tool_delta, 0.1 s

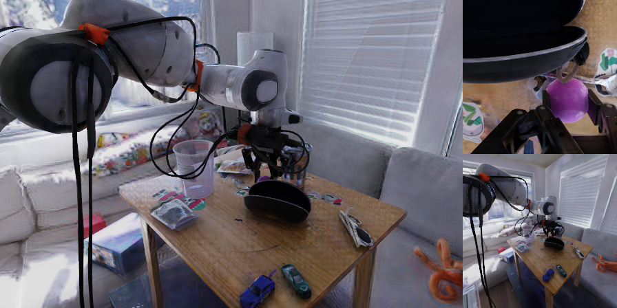R 85 381 711, -1 100 0, -86 -1 51, 43. Camera 415, -1 38 92, 100 2 0

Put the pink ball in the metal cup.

R499499485500500500501
